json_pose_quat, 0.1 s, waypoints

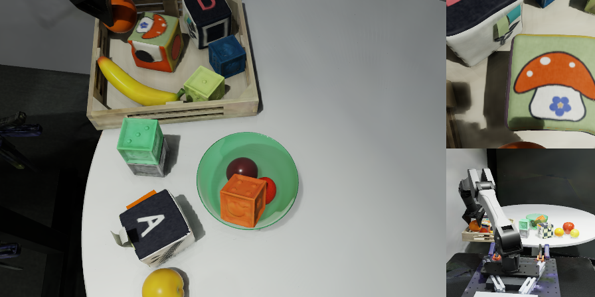R 468 292 87, 46 -12 -88, -26 -97 -1, 64. Camera 645 -240 543, 2 43 -90, 100 -7 -1
{"arm": {"position": [0.468, 0.292, 0.087], "rotation": [0.028, 0.961, -0.128, 0.245], "gripper": 0.064}}

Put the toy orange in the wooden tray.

{"arm": {"position": [0.465, 0.287, 0.070], "rotation": [0.031, 0.962, -0.120, 0.244], "gripper": 0.025}}
